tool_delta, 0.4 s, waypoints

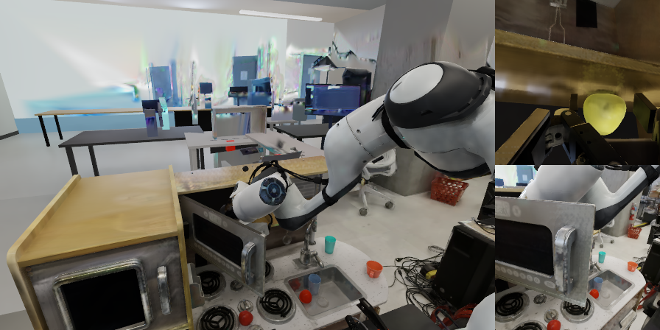R -115 460 701, -51 65 56, -74 0 -68, 58. Camera 720, 0 33 94, 100 0 0

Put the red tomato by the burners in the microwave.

R548461412508543491499
